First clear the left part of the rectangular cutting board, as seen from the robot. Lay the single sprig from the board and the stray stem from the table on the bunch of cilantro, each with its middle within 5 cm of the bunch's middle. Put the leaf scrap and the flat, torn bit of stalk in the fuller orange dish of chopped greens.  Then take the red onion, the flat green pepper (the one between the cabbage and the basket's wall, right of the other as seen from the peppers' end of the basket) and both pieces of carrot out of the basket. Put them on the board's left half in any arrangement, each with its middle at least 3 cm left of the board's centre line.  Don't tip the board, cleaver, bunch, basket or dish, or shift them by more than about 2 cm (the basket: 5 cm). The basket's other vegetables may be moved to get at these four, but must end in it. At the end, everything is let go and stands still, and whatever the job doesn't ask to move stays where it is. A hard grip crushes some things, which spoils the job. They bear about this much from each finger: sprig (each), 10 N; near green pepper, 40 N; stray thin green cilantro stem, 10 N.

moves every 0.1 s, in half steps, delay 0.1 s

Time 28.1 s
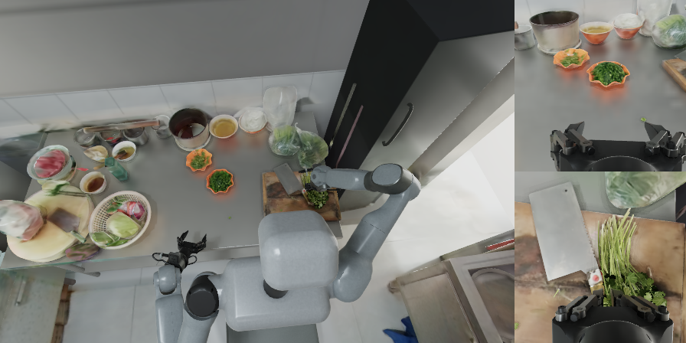C561 R563836406497597525599499517014e608693345 L423811343517557580598498480090e431769198

R449470483497498486500e469494516
R451482481491496478500
R457490480488494469500
R455490488488490467500
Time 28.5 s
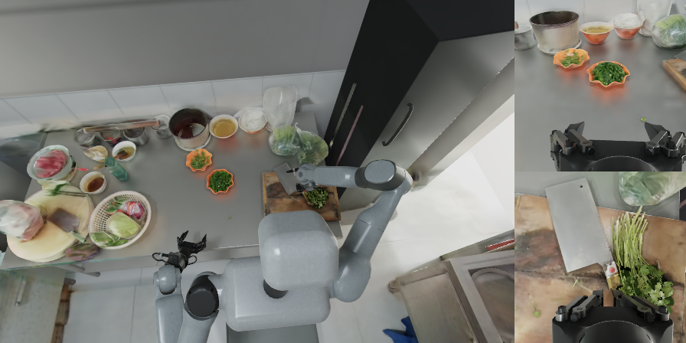C561 R554829401509598520598488517014e600691349 L423811343517557580598498480090e431769198

R453492487486490467500e459580550
R447496481488488469500e511654549
R432512468485490479500
R430528456486488491500
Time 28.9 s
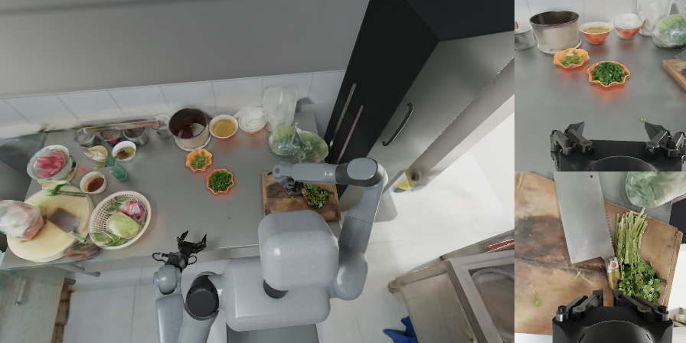C561 R546825399533593514590465526014e591703358 L423811343517557580598498480090e431769198

R432538454492486504500e471548516
R452538463501482514500
R464540470509482522500
R480542469510486529500e559506477
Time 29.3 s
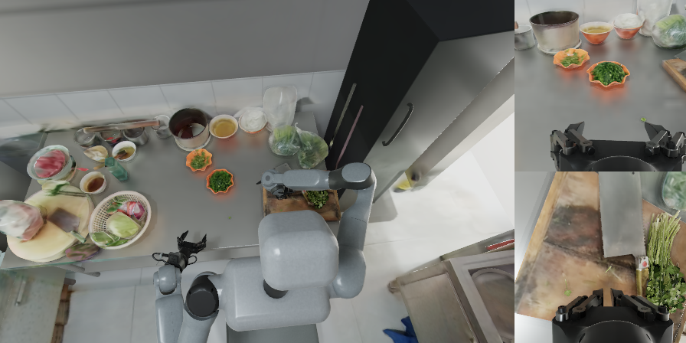C561 R534831392527595516588469537014e591718360 L423811343517557580598498480090e431769198

R484538471510486531500e568506472
R495530480512486529500
R493530482512490531500
R495534480512492529500
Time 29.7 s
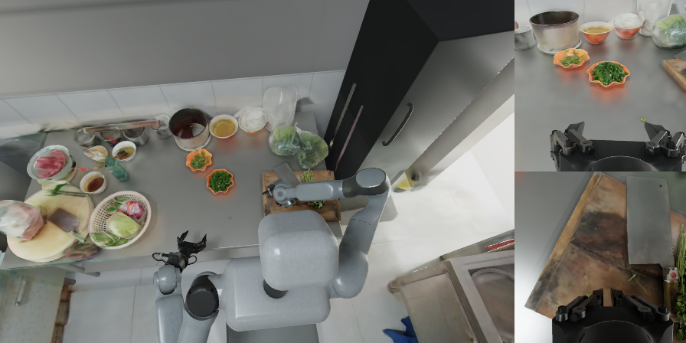C561 R528837389503596528588485545014e603720355 L423811343517557580598498480090e431769198

R499532482511492527500
R503526482505496518500
R507520486503500510500e523508483
R499516490504498506500e508504492
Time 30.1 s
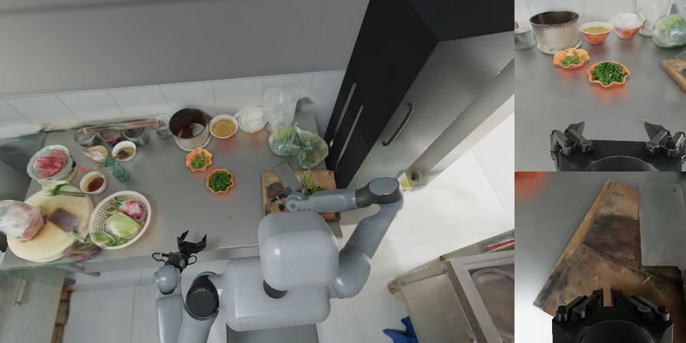C561 R526842387486593535588496548014e614725348 L423811343517557580598498480090e431769198

R499516490502498504500
R498514494502498506500
R498514494
R500516494502500504500
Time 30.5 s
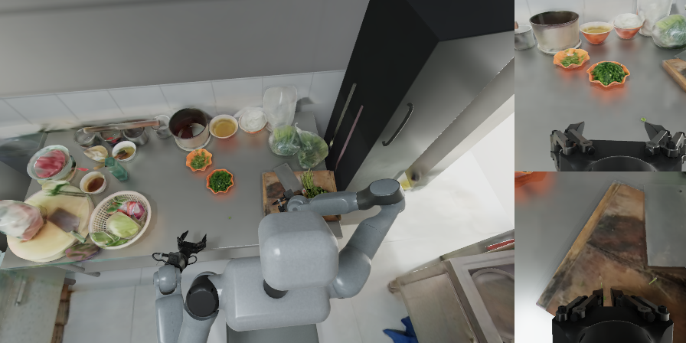C561 R525844386482591536587498549014e615726347 L423811343517557580598498480090e431769198

R496514494502498504500
R500514492
R502508496
R502504498
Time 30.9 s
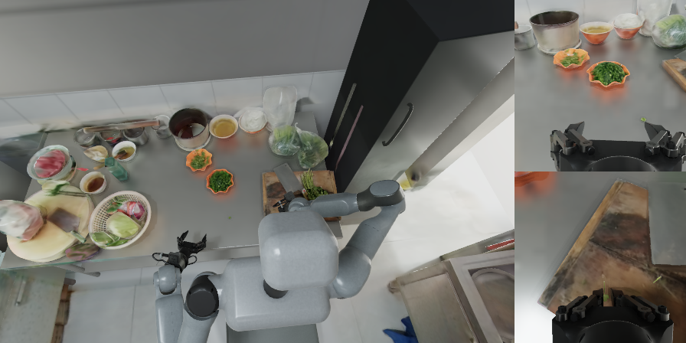C561 R524846385479591537586499550014e616727347 L423811343517557580598498480090e431769198

R502504500
R502504500
hold
hold
hold
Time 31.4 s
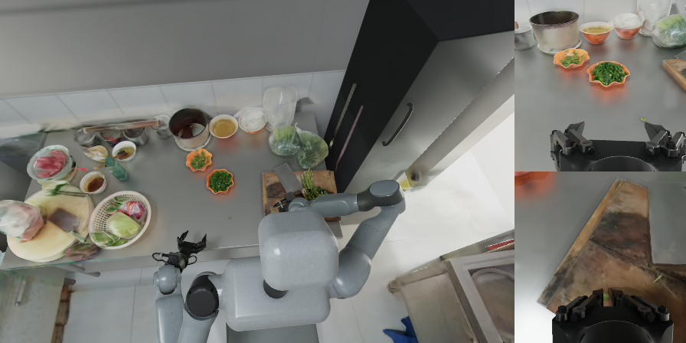C561 R525846385479591537586499550014e616728347 L423811343517557580598498480090e431769198

hold
R500502502
R498506504500500502500
R496508504
R496510504
R494508504
R494508504
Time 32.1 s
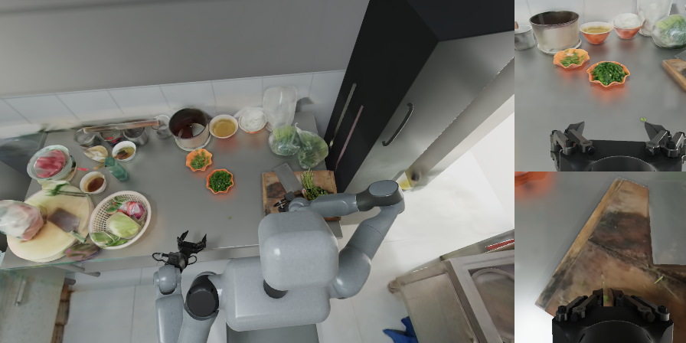C561 R524848386479590537587500550014e616728347 L423811343517557580598498480090e431769198

R494508504
R494508506
R492508506
R494506504
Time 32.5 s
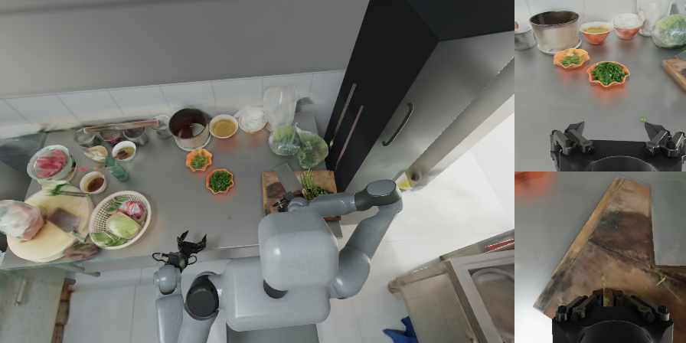C561 R524850387479591537587500550014e614729348 L423811343517557580598498480090e431769198

R494506500
R496506500
R496506500
R498504500
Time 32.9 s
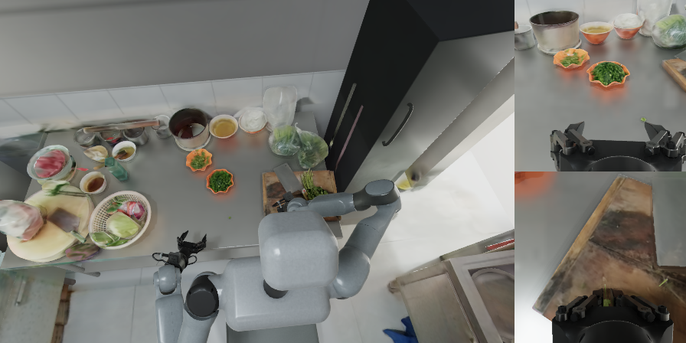C561 R523851387479590537587500550014e613730348 L423811343517557580598498480090e431769198

R498504500
R498506500
R498506500
R498506498
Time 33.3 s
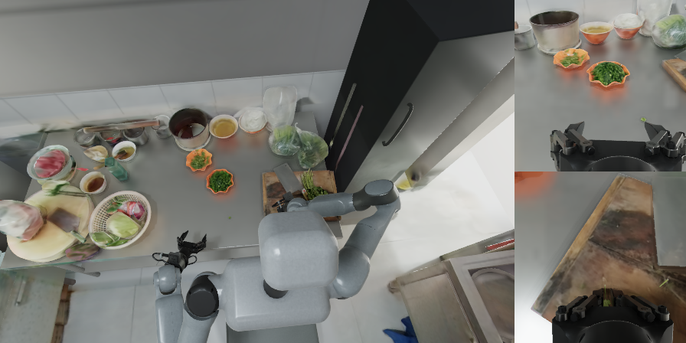C561 R523851387479590537587500550014e613731349 L423811343517557580598498480090e431769198

R500500500
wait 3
R500502500
hold
R500502500500500500492
R500502500500500500492
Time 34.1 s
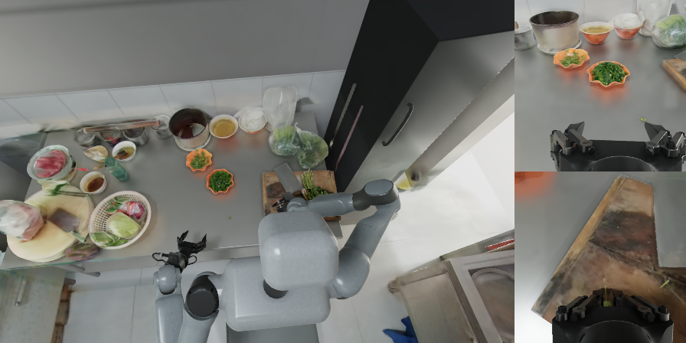C561 R523852387478590537586500550012e613731349 L423811343517557580598498480090e431769198

R500502498500500500495
hold
hold
hold
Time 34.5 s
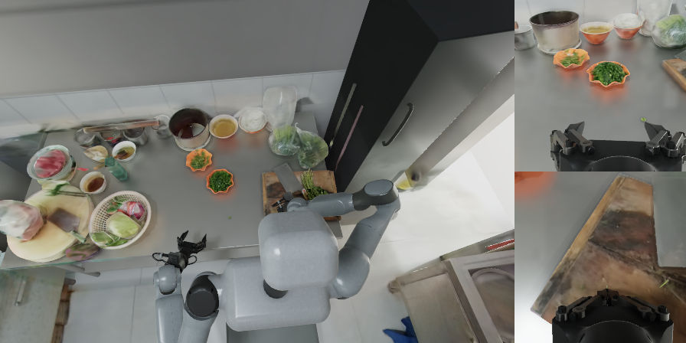C561 R523852387479590537587500550003e613730349 L423811343517557580598498480090e431769198

hold
R500488500
R500476500
R500450502
R500430508
R497448510
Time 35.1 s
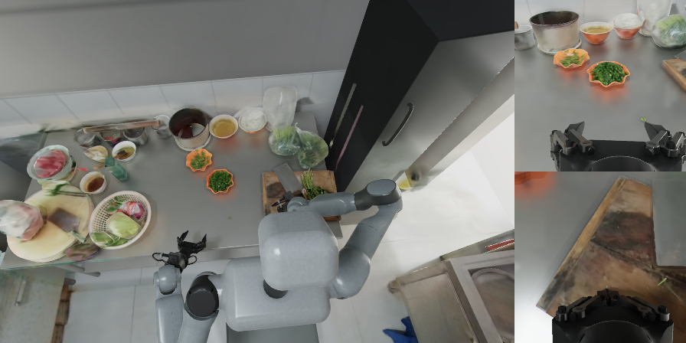C561 R523847386479591536586500550002e614728348 L423811343517557580598498480090e431769198

R499476510
R502494504
R502494504
R502496504
R500496504
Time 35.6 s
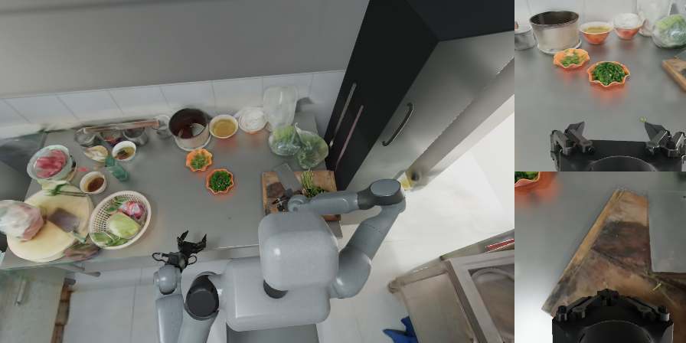C561 R523842387478590537586500550002e616726347 L423811343517557580598498480090e431769198

hold
hold
hold
hold
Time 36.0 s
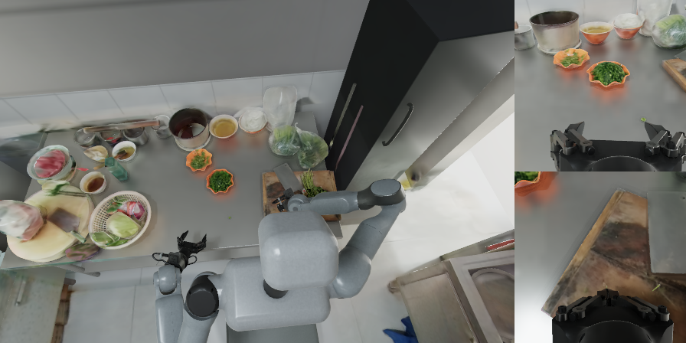C561 R523842387478590537586500550002e616726347 L423811343517557580598498480090e431769198

R477478511502496506500
R455456522501492510500
R440454531501492514500
R438464533501492514500
R438478531501490514500
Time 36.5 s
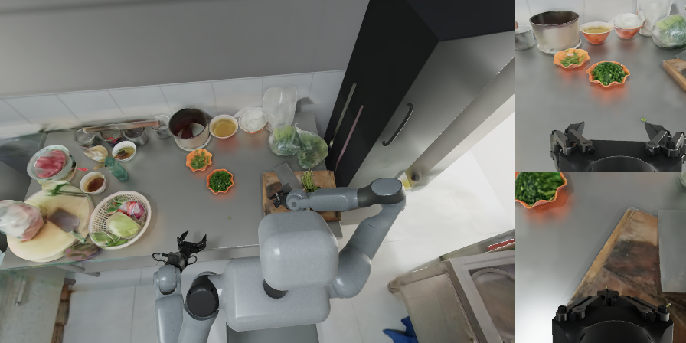C561 R516836390472589536584505554002e615724347 L423811343517557580598498480090e431769198

R434484533503490514500
R434492533503490514500
R432496528501490514500
R434498531503490514500
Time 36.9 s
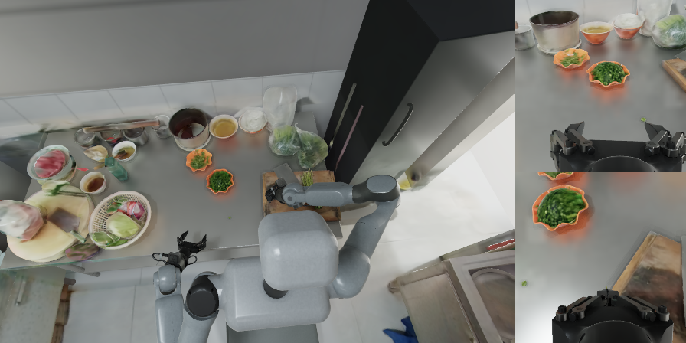C561 R502832397459584535579514560002e611725351 L423811343517557580598498480090e431769198

R432500530503490516500
R432502528503490516500
R434502531503490516500
R432502528503490516500
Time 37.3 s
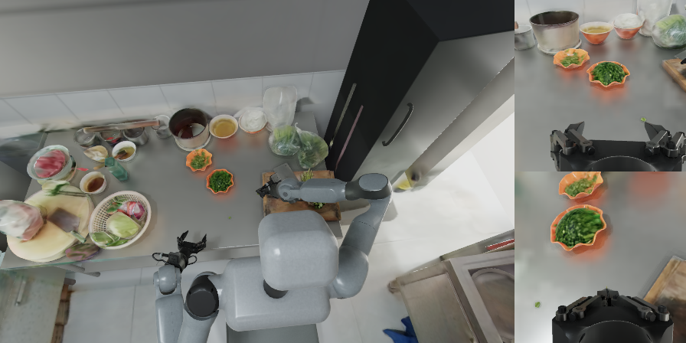C561 R488831404448578533572521566002e605728354 L423811343517557580598498480089e431769198

R434502529503490516500
R432502528503490516500
R434502531505492516500
R432502528505492516500
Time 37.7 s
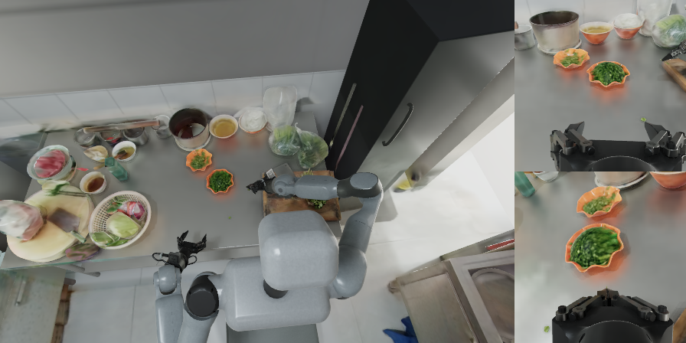C561 R476830410437571531565527571002e599732357 L423811343517557580598498480089e431769198

R433504524503490516500
R432504528505490516500
R432504530505492516500
R433504526505492514500
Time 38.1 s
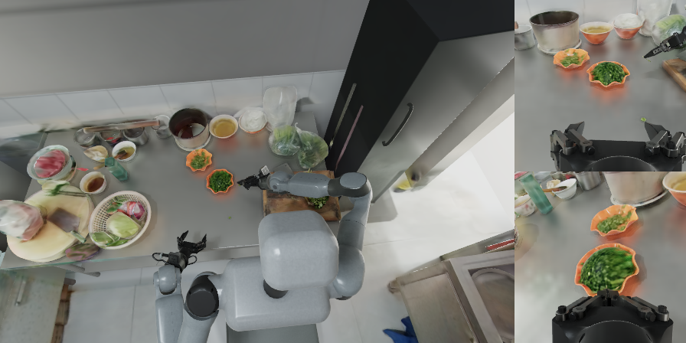C561 R463830416427562529557531576002e591737360 L423811343517557580598498480089e431769198

R431504526505492514500
R431506526505492514500
R431510526505492514500
R457510512502496508500
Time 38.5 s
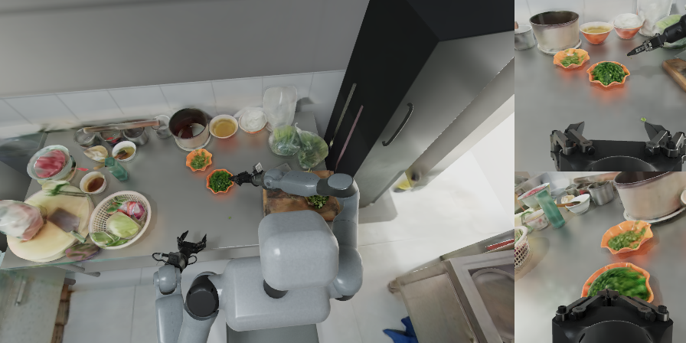C561 R450830422419553528550534580002e581743361 L423811343517557580598498480089e431769198

R461514510502496506500e468536496
R459512512504496508500e464540494
R459516514502498508500
R472512503500498506500
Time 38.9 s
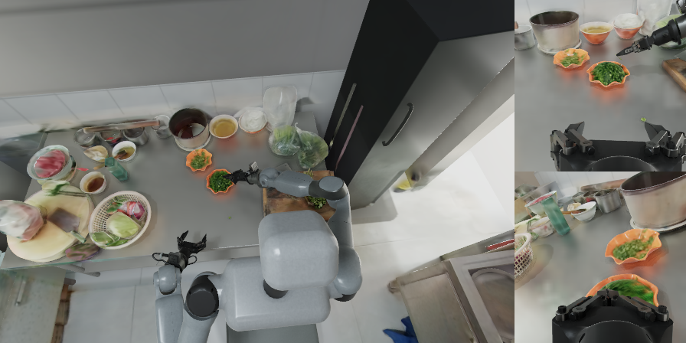C561 R443831426417548527546535582002e574749361 L423811343517557580598498480089e431769198

R478512503502498504500
R482516505
R482518503502498502500
R484514499
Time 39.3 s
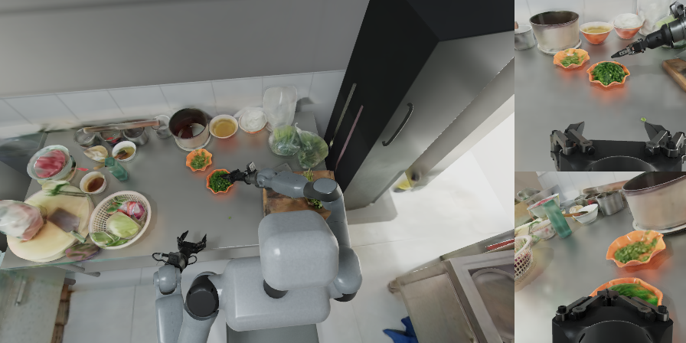C561 R439834428415545527544535582002e569753361 L423811343517557580598498480089e431769198

R486512499
R488510499500498502500
R490510499e490524491
R490512499e490524491
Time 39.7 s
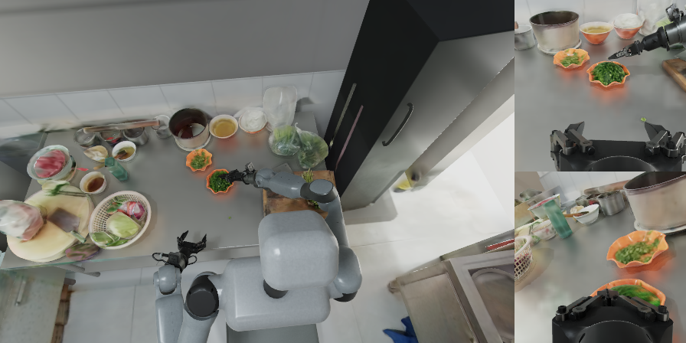C561 R437836429414545526544535583002e565755360 L423811343517557580598498480089e431769198

R488510497500498504500
R490508495
R496506498
R496502496
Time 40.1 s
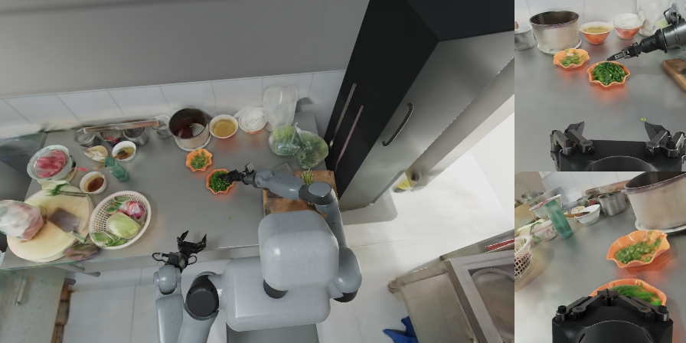C561 R435837429414543526543536583002e564758359 L423811343517557580598498480089e431769198

R496502496
R496502496
R498502496
hold
hold
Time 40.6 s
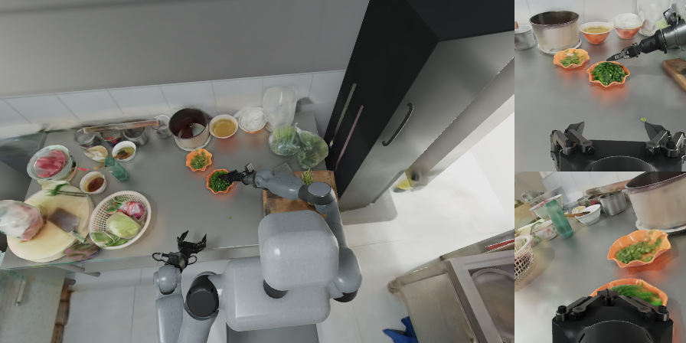C561 R435837429413543525542536583002e564758359 L423811343517557580598498480089e431769198

hold
R500500498500500500512
R500500500500500500512
R500500500500500500510
hold
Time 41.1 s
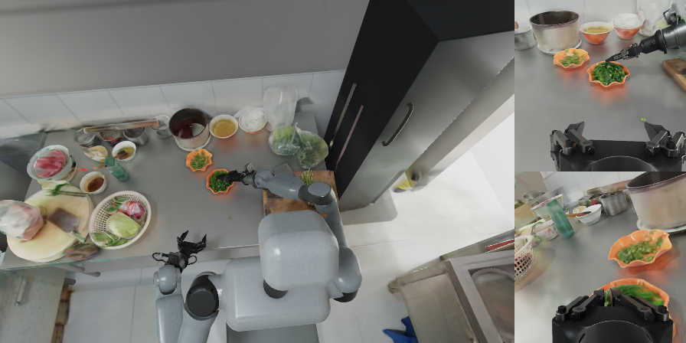C561 R435837428413543525542536583012e564758359 L423811343517557580598498480089e431769198

hold
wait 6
R518468495494504496500
R535438490490506491500
R553430491488508491500
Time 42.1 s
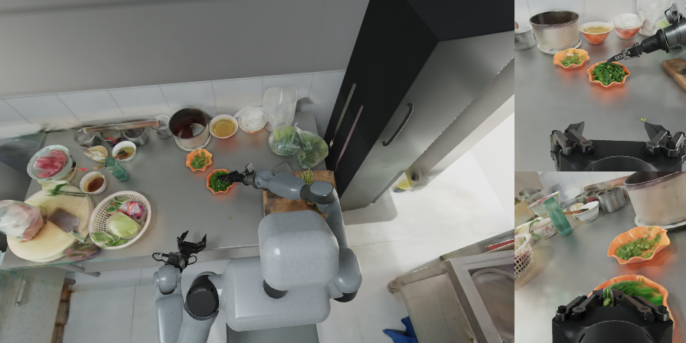C561 R437835427415546525545537581014e567756360 L423811343517557580598498480089e431769198

R565450491487510489500
R571476484483512487500
R571484484485512487500
R571492484485514485500
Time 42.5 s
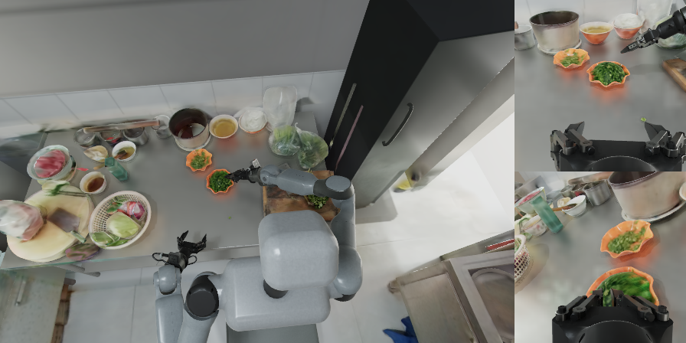C561 R449828424421556526554541574014e581747361 L423811343517557580598498480089e431769198

R573498482483514485500
R569498480483514487500e551486487
R571500484485516485500e547486486
R569500482485518485500
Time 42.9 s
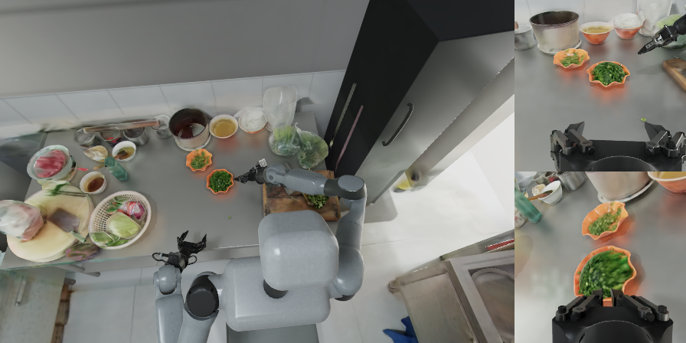C561 R464829420431568526566543562014e590743359 L423811343517557580598498480089e431769198

R569500480485518485500
R569500480485518485500
R569502482485520483500
R567502482487520483500e522464495
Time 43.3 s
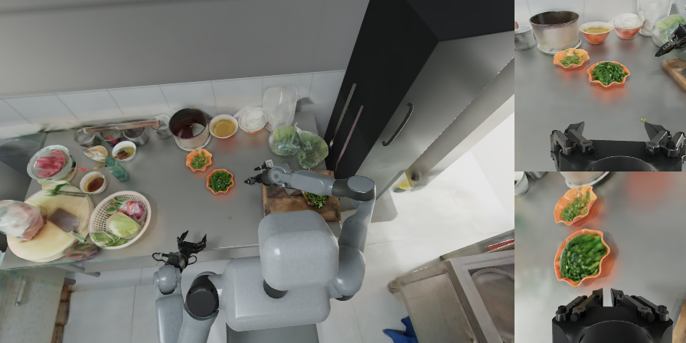C561 R478831416443578527578541547014e597740357 L423811343517557580598498480089e431769198

R565500479487520485500e520462495
R571504480489520483500
R571504482489522483500
R571506480489522483500
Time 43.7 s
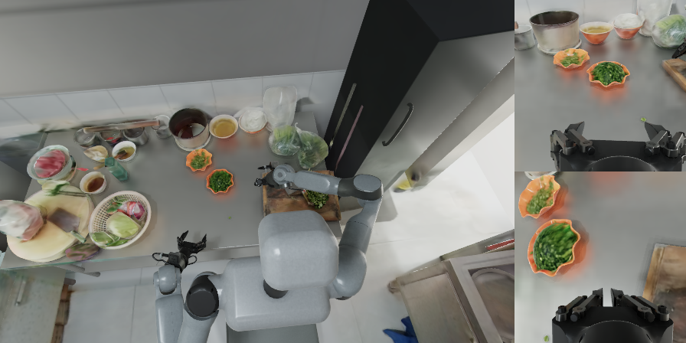C561 R490831413455585527588536533014e601735356 L423811343517557580598498480089e431769198

R569504480491522483500
R569506480493522484500
R569506478493522484500
R569506478493522484500
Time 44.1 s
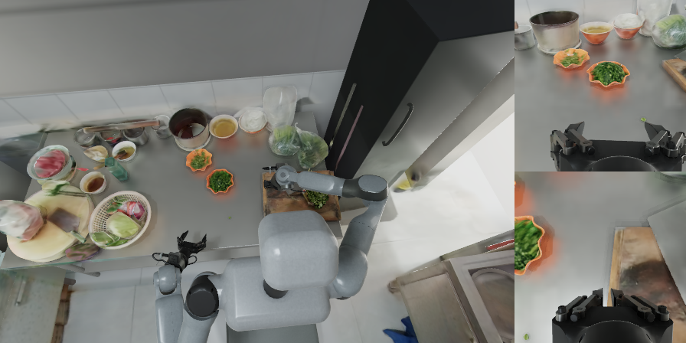C561 R505833409472592527596525513014e605733354 L423811343517557580598498480089e431769198

R569506478493522484500
R569508478495522486500
R569510478495520486500
R569514478495520486500e521518485
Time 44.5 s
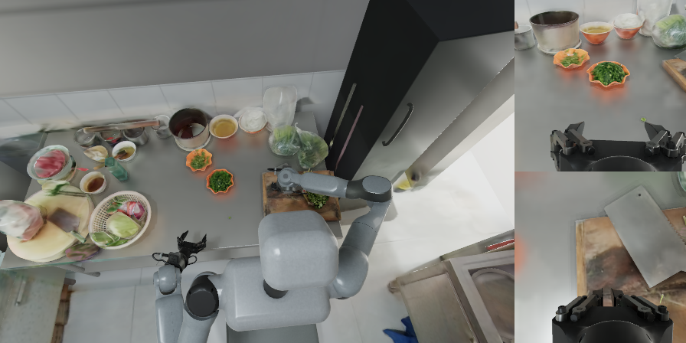C561 R518834405485595527599516498014e608731352 L423811343517557580598498480089e431769198

R567518480497520486500e519524485
R537514484498512492500
R531516486498510494500
R535518488498512492500
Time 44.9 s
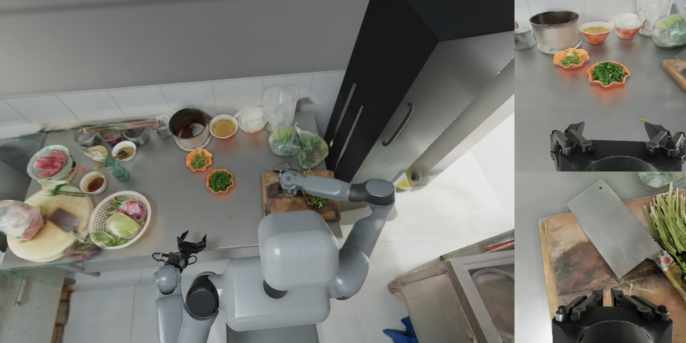C561 R530837402498597526599506484014e611734350 L423811343517557580598498480089e431769198

R541524484498512492500
R525516487498506496500e509520490
R519516491498502496500e507522490
R512518493500502498500
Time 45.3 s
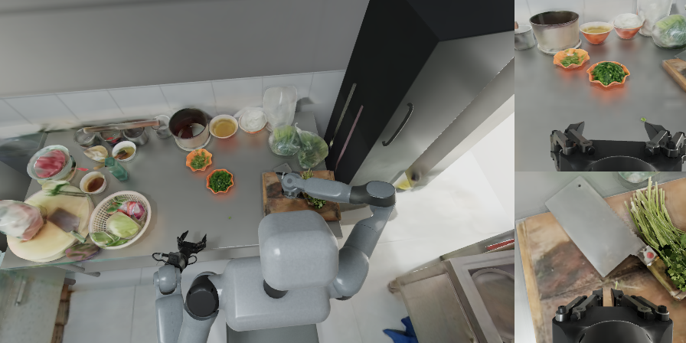C561 R536841400504597526598502478014e612736349 L423811343517557580598498480089e431769198

R514520493500504498500
R512516493
R510514493498502498500
R510512495
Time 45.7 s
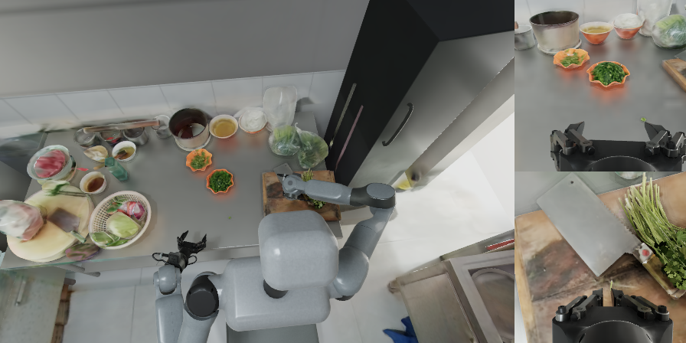C561 R538843399505596526597501476014e613738348 L423811343517557580598498480089e431769198

R508510496
R508510496500502498500
R508510496
R508510496
